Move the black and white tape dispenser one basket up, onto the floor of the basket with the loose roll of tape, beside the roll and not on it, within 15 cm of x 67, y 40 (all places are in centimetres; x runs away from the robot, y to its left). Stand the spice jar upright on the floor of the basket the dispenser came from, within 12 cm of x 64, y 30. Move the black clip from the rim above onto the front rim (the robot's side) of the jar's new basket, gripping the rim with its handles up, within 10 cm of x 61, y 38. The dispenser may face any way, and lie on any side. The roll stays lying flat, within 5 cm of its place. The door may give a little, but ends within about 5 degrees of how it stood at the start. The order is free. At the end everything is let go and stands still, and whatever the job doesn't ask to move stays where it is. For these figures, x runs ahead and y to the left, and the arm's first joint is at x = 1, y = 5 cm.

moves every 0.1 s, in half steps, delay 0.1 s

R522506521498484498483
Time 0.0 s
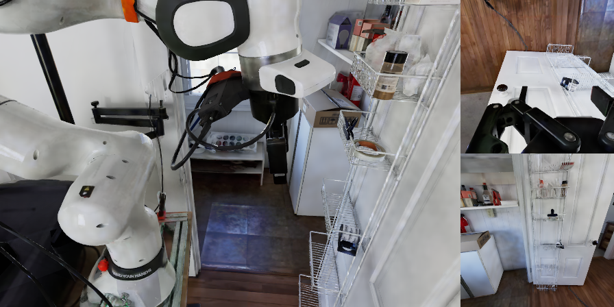C532 R527573348519598507514490599088e395516341

R543510542497470496483
R543512542498470498486
R553516554498464500500
R562516561496458501500
R555508552498464500500
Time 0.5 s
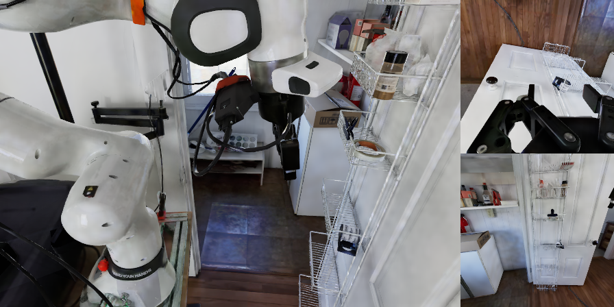C532 R533576355520598508496492600071e400512338

R562506559498460500500
R568506562498456500500
R557504554498464500500
R564506559500462500500
R569508564500456500500
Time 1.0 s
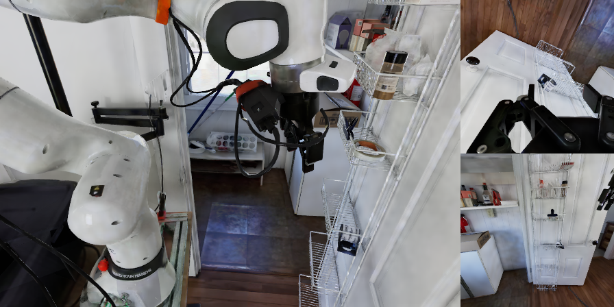C532 R542578364520598510474496596071e411504335

R559504554500464500500
R564506559502460500500
R571506564504456497500
R559502552506466497500
R561504555507462495500
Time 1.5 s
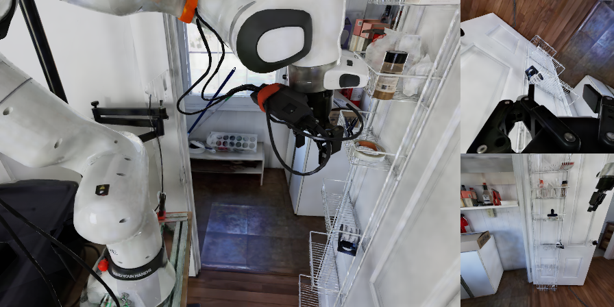C532 R552580373519597513451498587071e423499334

R566502560511458492500
R571500566516454487500
R573500567520452485500
R568498562524454482500
R566494559527456480500
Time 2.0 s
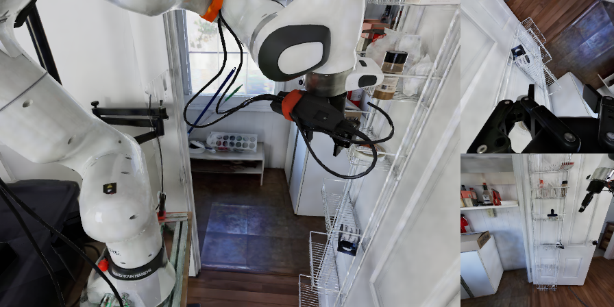C532 R562581383522594527430496571071e434496332

R559490552533460477500
R554486546535462476500
R547484541538466474500
R542482536538470474500
R538480535540472473500
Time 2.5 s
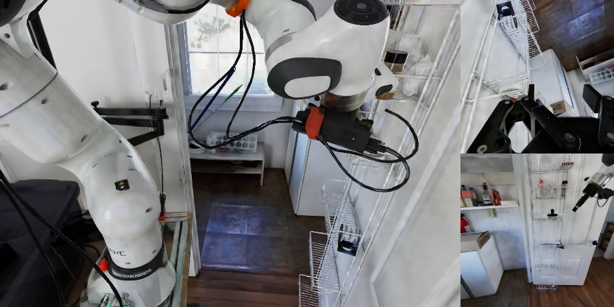C532 R569580391526581553415494552071e442495328

R535482531540474473500
R535482531542474473500
R537482531542476473500
R543480530542476473500
R545480531543476475500
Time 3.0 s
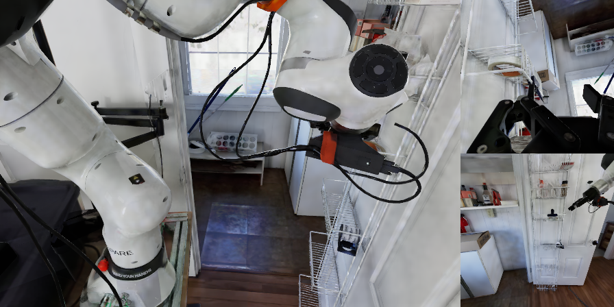C532 R574577396527559576407495537071e450496323

R553480530543478475500
R559484527539480478500
R556488522531486481500
R555494518524490486500
R549496517519492489500
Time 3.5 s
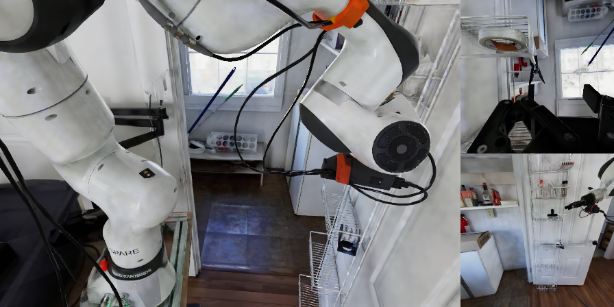C532 R580575400524534591404497526071e460496326

R545498515515492490500
R541498514511494490500
R540500512511494490500
R538498512511494492500
R534500509511494492500
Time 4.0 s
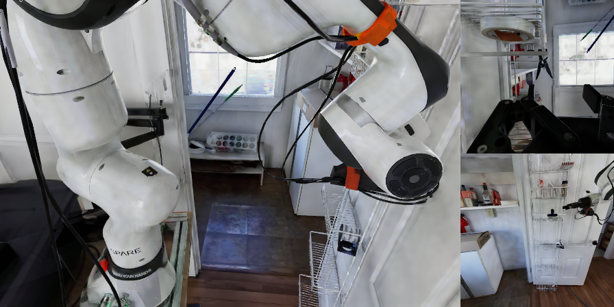C532 R584575401522524595403498523071e468495337

R530502508505496493500
R523502504
R517498503
R514492502
R512488500
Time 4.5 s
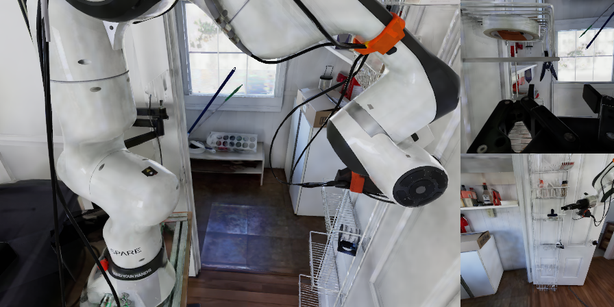C532 R586576402521522595402499522071e473496344

R510488500
R508492501
R506498501
hold
hold
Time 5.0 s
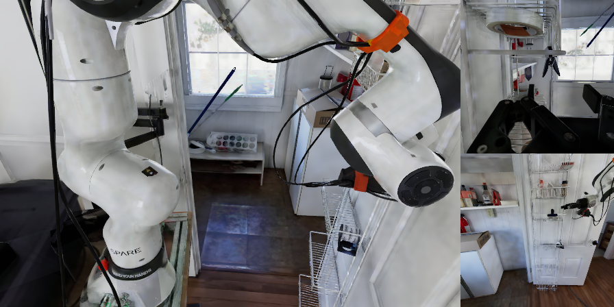C532 R588575402521521596402500521071e473496345

hold
hold
hold
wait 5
R506508527
R512516553
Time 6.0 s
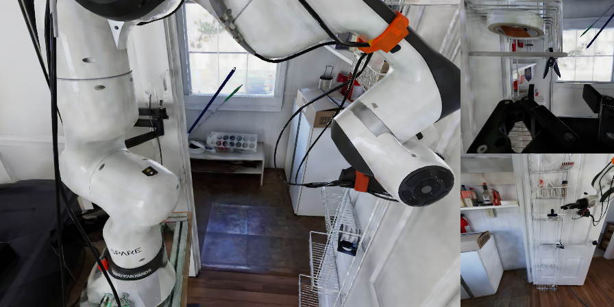C532 R588575403521521596402500521071e474497347

R513520555
R514526563
R517524558
R518520552
R516516538
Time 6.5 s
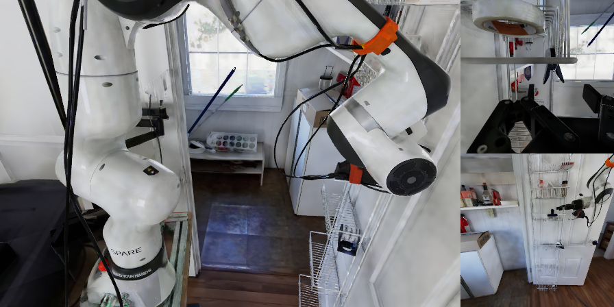C532 R590577413521519596402500521071e476498352

R515514532
R512512526
R512510524
R512510522
R512512522
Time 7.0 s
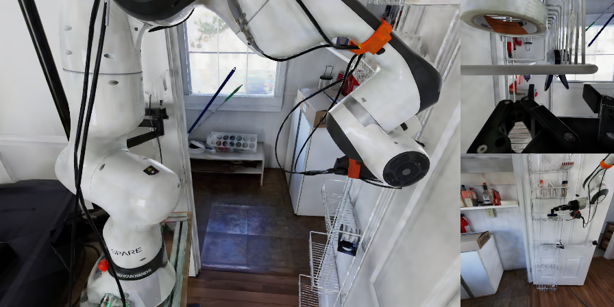C532 R591577418520519596402500520071e478499356

R512512522
R512512522
R511512519
R510512511
R509512507
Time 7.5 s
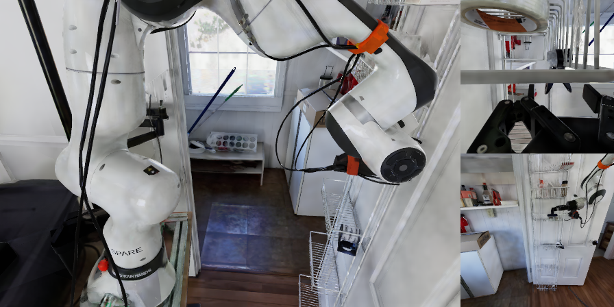C532 R591577422520519596402501520071e478499358

R509510503
R509510503
R509510503
R507508503
R506506501
R504504497
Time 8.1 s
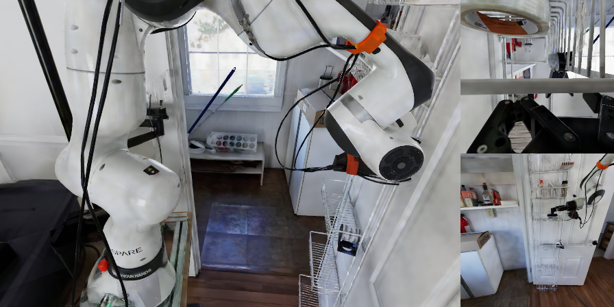C532 R592579422520521596402501521071e478500359

R503500495
R503500495
hold
hold
hold
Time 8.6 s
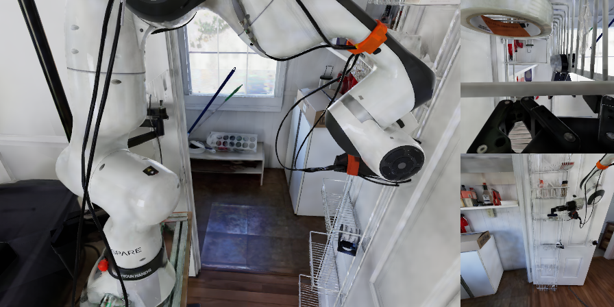C532 R593579422521521596402500521071e479500359

hold
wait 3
R498498500500498500460
R498498500500498500460
R498500500500498500460
R498500498500498500460
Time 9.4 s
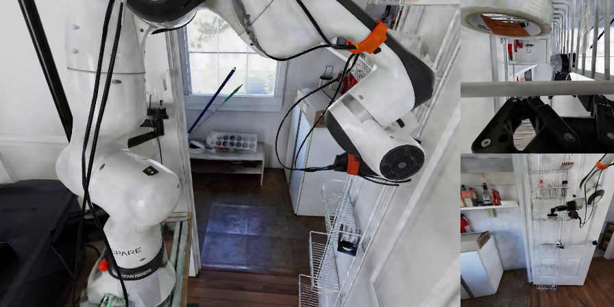C532 R593579422521521596402500521047e479500359

R498500498500498500460
R498500498500498500463
R496502499500498502473
R496502499500498502483
R496500499500500500488
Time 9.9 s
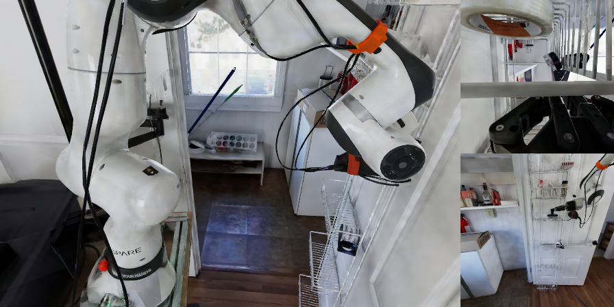C532 R593579422521521596402500521012e479500359

R498498498500500500488
R498498500500500500488
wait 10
R498482498
R498464500
R500446500
R502436500
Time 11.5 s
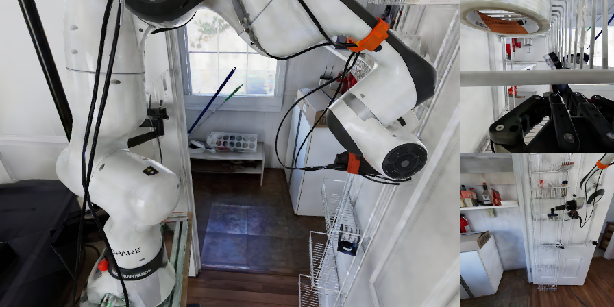C532 R592576422519521596402500520012e478499356

R485444504
R469458509
R442478515
R420494517
R401512515
